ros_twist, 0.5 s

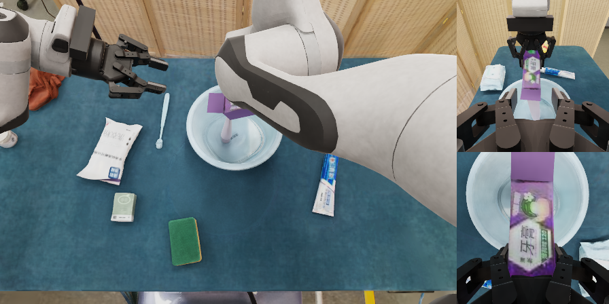R 596 -103 204, 0 0 -100, 100 1 0, 50. L 584 119 298, 2 -90 -43, -100 -2 0, 46. Camera 215 -31 826, 37 1 -93, 2 -100 0

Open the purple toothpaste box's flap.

right_twist: {linear: {x: -0.002, y: 0.058, z: 0.000}, angular: {x: 0.59, y: 0.01, z: 0.00}}
right_gripper: {position: 0.020}
left_twist: {linear: {x: -0.003, y: 0.000, z: 0.001}, angular: {x: -0.01, y: 0.00, z: -0.01}}
left_gripper: {position: 0.046}
